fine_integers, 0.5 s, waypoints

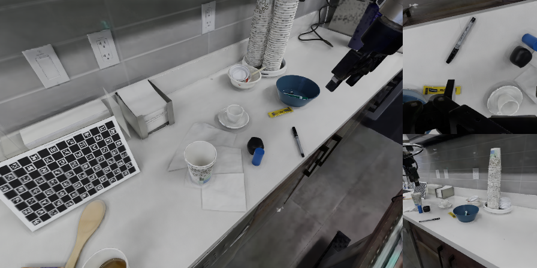R 407 29 260, 17 13 -98, 16 98 16, 88. Camera 273 600 581, 52 -43 -74, -63 -78 1
40712,2883,26031,2548,29610,2158,8800

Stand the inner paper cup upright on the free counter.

46315,9040,27470,-820,30151,1756,8800
